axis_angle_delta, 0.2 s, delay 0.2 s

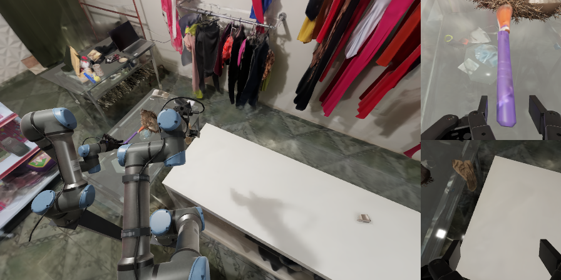R 376 -366 425, 47 1 -88, -2 -100 -2, 88. L 559 227 -40, 70 -35 -62, -44 -90 0, 48. Camera -160 -572 1163, 58 9 -81, 16 -99 0

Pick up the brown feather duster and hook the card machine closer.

left position: 0.4 0.0 -0.4; rotation: 0.39 -0.92 0.07 0.1; gripper: 4.8
